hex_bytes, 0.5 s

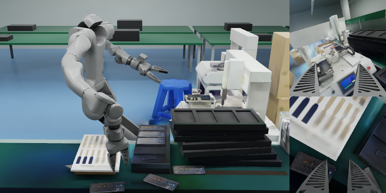R -121 846 1332, 6 98 18, 84 -15 51, 61. L 123 615 2071, 88 35 -32, -42 27 -87, 119. Camera 922, 0 34 94, 100 0 0

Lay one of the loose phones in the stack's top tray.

7A968A7EA8E17F33856BB800800800800800800024
